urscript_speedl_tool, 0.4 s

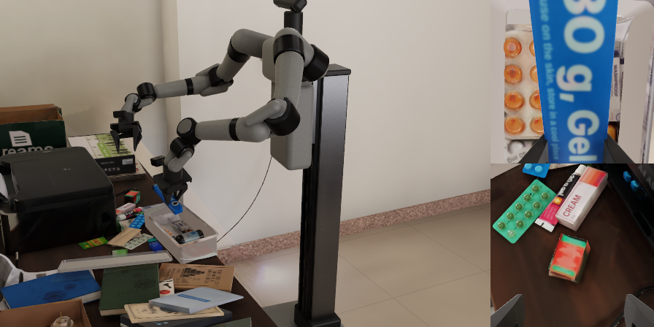R -420 656 1950, 10 69 -72, -99 10 -4, 55. L -227 719 1644, -10 95 31, 83 -9 55, 27. Base. Camera 832, 0 34 94, 100 0 0

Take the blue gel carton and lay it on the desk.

speedl(in_tool([0.055, -0.075, 0.043, 0.28, 0.60, 0.17]), a=5) # right
rq_move(95) # right
speedl(in_tool([0.070, 0.013, -0.013, -0.25, 0.65, -0.04]), a=5) # left
rq_move(195) # left
set_base([0.000, 0.000, 0.000])
